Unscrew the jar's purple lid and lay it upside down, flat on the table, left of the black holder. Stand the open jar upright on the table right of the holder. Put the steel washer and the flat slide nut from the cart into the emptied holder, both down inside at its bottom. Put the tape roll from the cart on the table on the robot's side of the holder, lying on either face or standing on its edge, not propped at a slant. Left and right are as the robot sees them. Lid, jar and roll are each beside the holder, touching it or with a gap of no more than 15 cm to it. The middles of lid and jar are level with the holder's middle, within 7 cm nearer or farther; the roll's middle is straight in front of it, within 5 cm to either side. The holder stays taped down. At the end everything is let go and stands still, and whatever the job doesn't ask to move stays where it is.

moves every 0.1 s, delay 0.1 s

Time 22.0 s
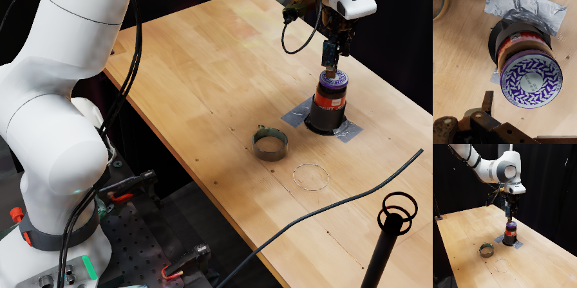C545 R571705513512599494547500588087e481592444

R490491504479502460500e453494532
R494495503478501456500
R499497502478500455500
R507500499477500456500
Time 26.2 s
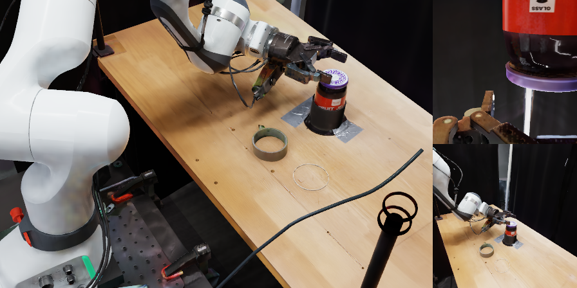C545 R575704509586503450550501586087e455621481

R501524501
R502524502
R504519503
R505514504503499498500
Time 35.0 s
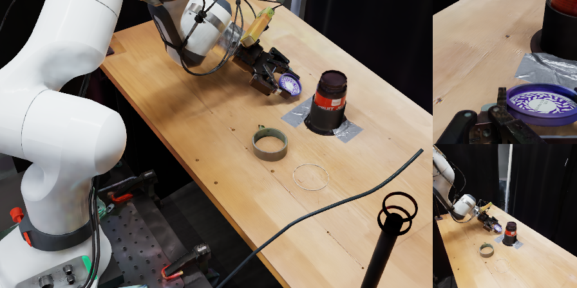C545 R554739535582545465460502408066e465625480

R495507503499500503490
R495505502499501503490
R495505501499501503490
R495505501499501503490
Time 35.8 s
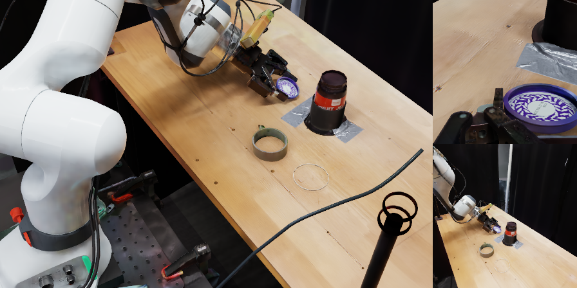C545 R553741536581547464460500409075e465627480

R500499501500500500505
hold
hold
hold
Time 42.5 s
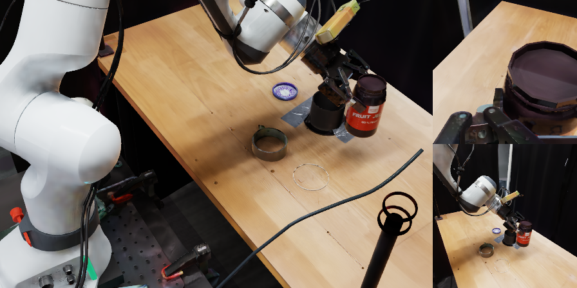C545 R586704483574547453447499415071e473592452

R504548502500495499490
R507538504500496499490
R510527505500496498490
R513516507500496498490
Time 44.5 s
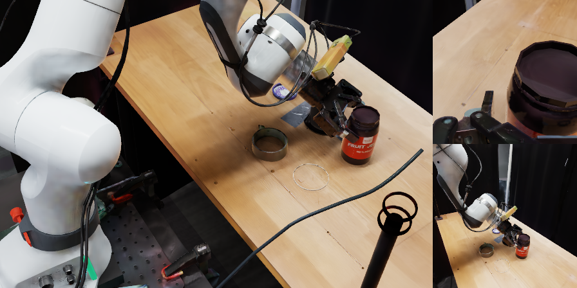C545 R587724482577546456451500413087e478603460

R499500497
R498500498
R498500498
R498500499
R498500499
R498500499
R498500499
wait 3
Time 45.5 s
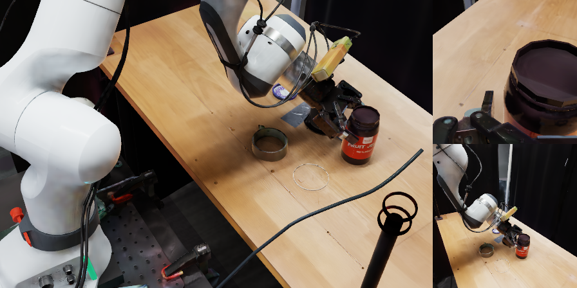C545 R587725481577547456450500413087e478603460

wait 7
R494494503
R490489505
R477476511
R466465515500501501500
R446461515501508502460
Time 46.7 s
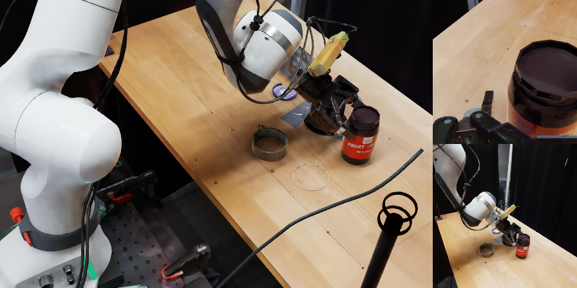C545 R584722484577547458451501413087e475601460

R431461513501514503460
R413470509503522505460
R401480505505528507460
R395487502507533508464
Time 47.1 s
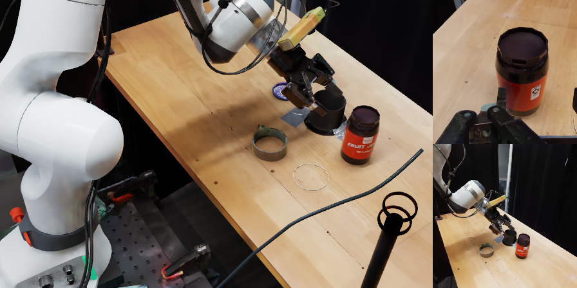C545 R568713490572551452442505419066e468593457

R393491500508535508473
R394492500508537507482
R394492501509537507492
R395493502509538507500
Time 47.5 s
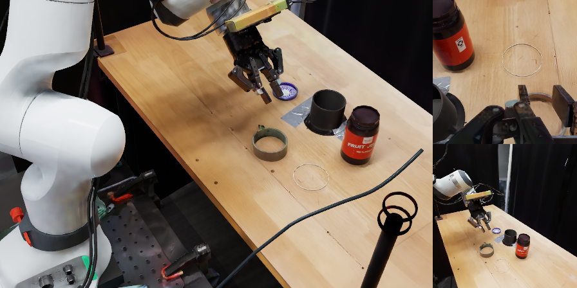C545 R535711493548562438418506443030e460588455

R396494503509539507500
R397499499509541505500
R398505495509543504500
R401514488509544503500
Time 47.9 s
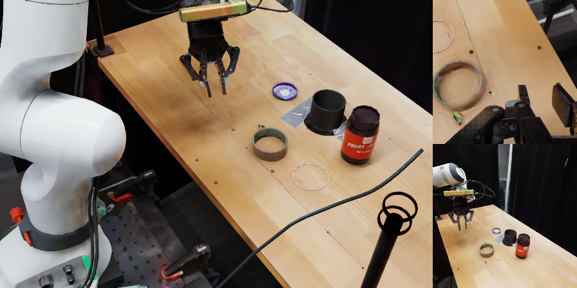C545 R499711496514574434401504484030e456585452

R404521483509546502500
R412530480510546500500
R419534477510545498500
R432533476508540498500
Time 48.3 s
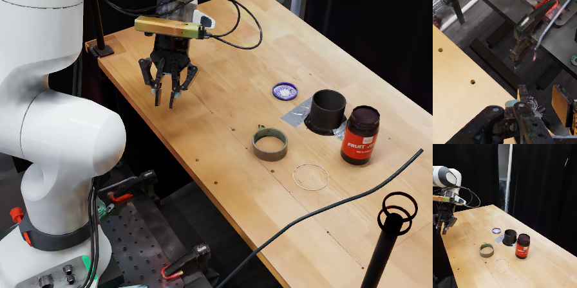C545 R471719493484581443404501530030e454581448

R442529476507535497500
R459519482505527498500
R471512487504520498500
R483503494502512499500
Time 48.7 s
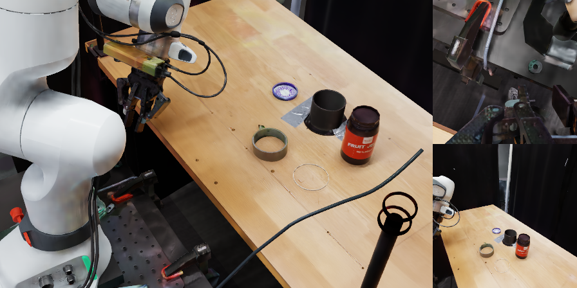C545 R455729487469585457419501559030e452579443

R490499499501507500500
R494497502501504500500
R495497503
R495497503
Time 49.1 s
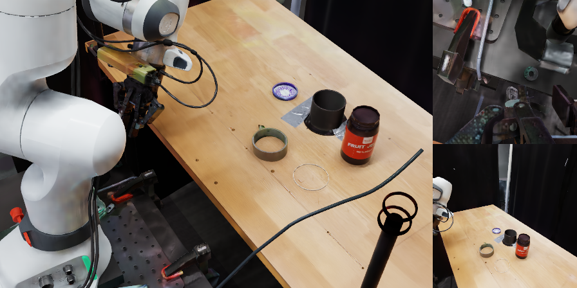C545 R453729485468586460423501564030e451578441

R495497503
R496498502
R497499501
hold
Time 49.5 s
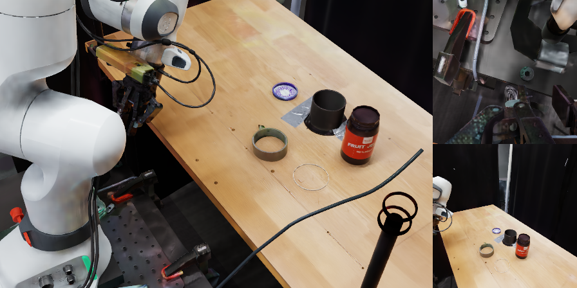C545 R452729486467586461424500565030e451577441

hold
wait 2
R498505497499505501500
R495511494499509502500
R492523489498518503500
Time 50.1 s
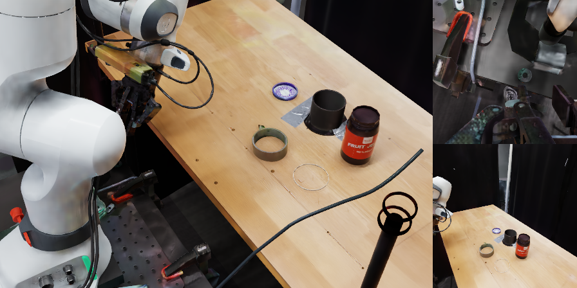C545 R451729486465586462426500567030e451577441

R490533485497525503500
R489541482496528503500
R489545481496529503500
R492541486497522503500
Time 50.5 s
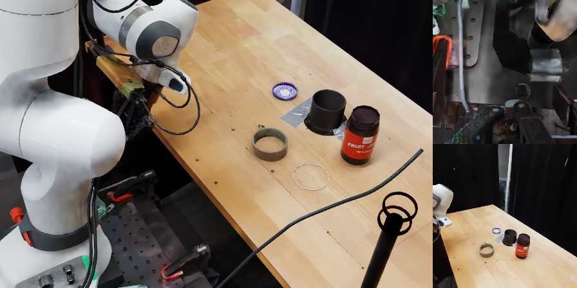C545 R447736482454584471445499584030e453579443

R494536491498514502500
R497528497499506501500
R498522501
R500515502
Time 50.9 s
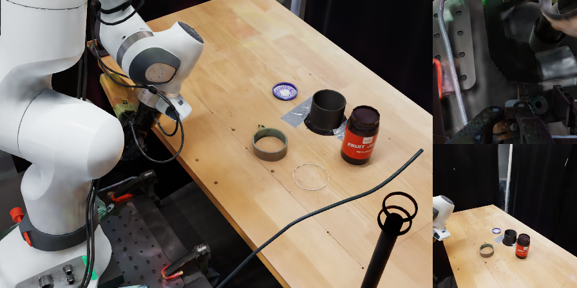C545 R445744478448582477460501592030e456582448

R501511504
R502509505
R503508505
R503508505
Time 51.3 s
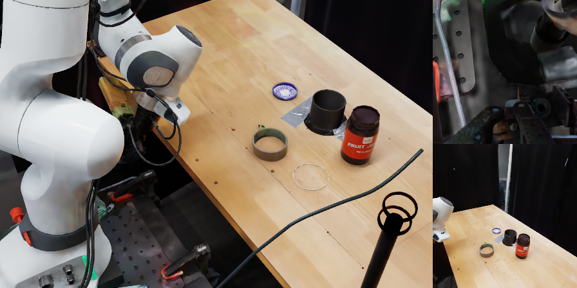C545 R444746478448582476461502592030e457583450

R503508505
R502507504
R501506503
R501504502500499501469
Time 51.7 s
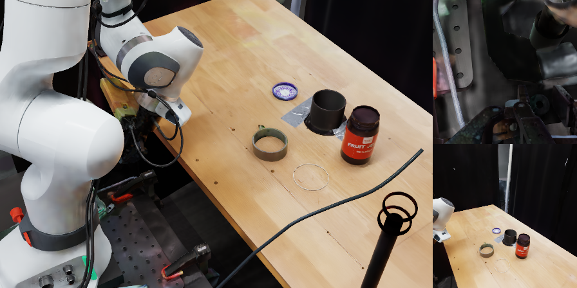C545 R445747478448582477460501592030e457584451

R500502501500499501469
R500500500500500500472
R500498497500500500481
R500498497500500500481
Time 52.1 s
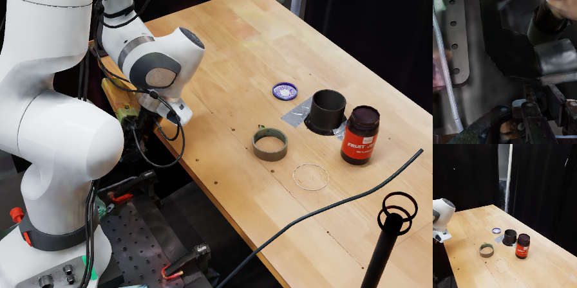C545 R445747479447582477460500592019e458585451

R500498497500500500481
R500498497
R500498497
R500498497
R500498497
R500498497
R500498497
R500498497
R500498497
R500498497
R500498497
R500498497
R500498497
R500492497
R500486498
R509472501
R517458506
R533447509501495499490
R547441512502492498490
R566445515506483495490
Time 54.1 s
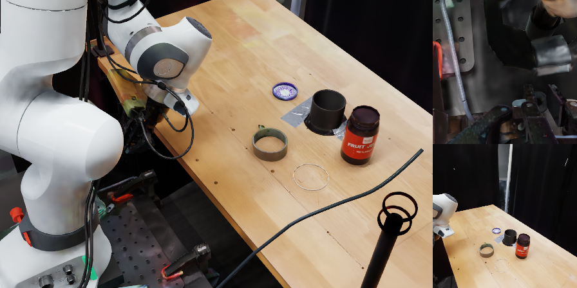C545 R449742481448582478458498591019e457582447

R579451515509476492490
R590457515512469491490
R595461514513466490490
R599463515513464490490
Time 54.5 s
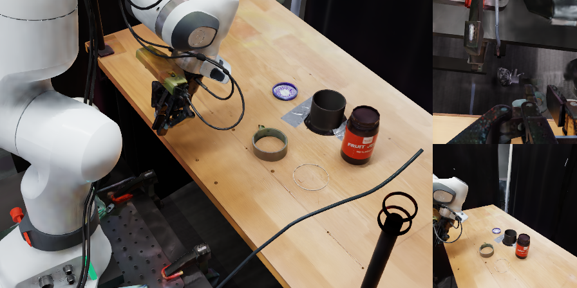C545 R474728487461590479437491577019e457577437

R600463515513463490490
R601463516513462489490
R601463517513462489490
R602464519514462488490
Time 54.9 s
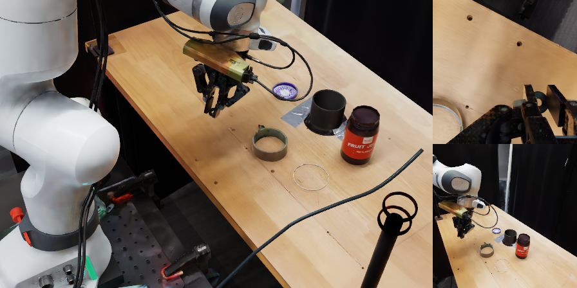C545 R504718491478596483413488548019e459576433

R604465520515461488490
R603472524513465488490
R603480527511468489490
R597495535507477492490
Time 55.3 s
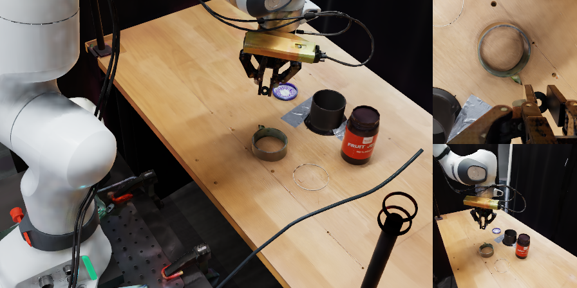C545 R533707496493600495401494513019e463577432

R593507542504484494490
R581518546502491497490
R571525547500494499490
R551535540499497501490
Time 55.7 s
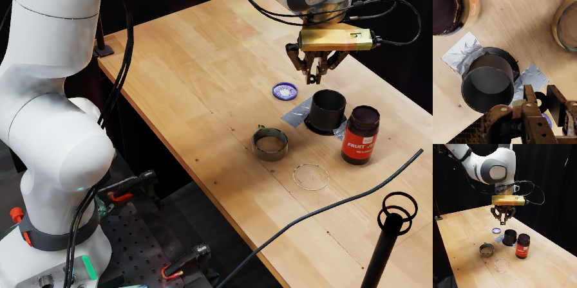C545 R558706503501600501400501497019e473584438

R537541532498498502490
R521544523498498502490
R512543516
R507538513
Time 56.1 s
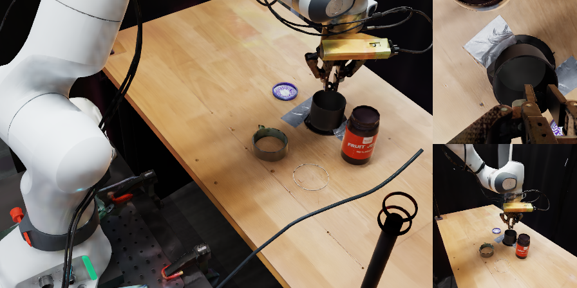C545 R568718509501600500400500495019e483595447

R506533512
R506530512
R506528511
R505525511
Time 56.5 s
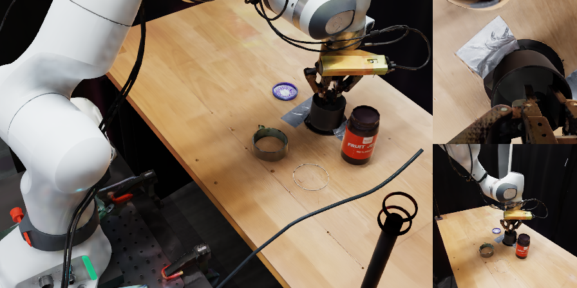C545 R569729510499600498400499495019e487601450

R505522511
R505514511
R505508511
R505503511
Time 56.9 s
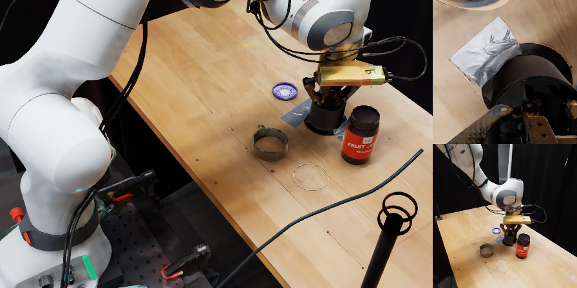C545 R569735510499600498400499495019e489604451

R505500511
R504500509
R502501506
R501502502500500500514
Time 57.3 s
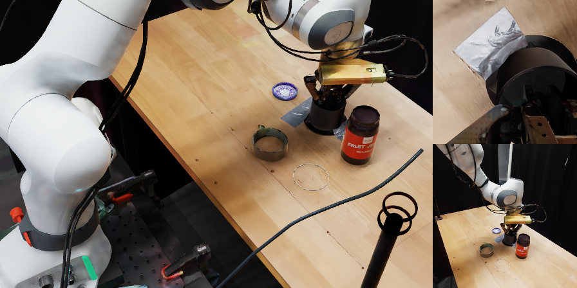C545 R570735512500600500400500494019e489606452

R500502500500500500508
R499501499500500500508
hold
hold
